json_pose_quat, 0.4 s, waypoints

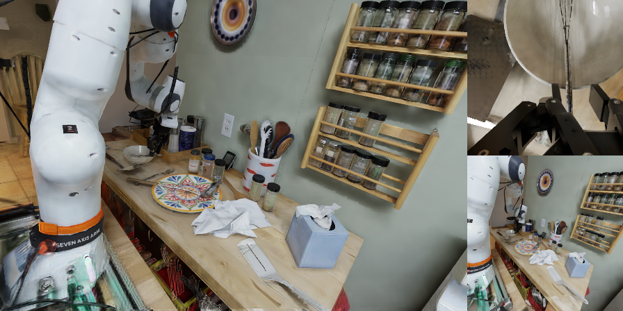R 377 363 70, -11 20 -97, 88 47 0, 36. Camera -87 -508 507, 70 61 -38, 70 -69 18
{"arm": {"position": [0.377, 0.363, 0.070], "rotation": [0.098, -0.511, -0.852, -0.058], "gripper": 0.036}}

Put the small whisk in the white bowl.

{"arm": {"position": [0.377, 0.362, 0.082], "rotation": [0.097, -0.513, -0.851, -0.059]}}
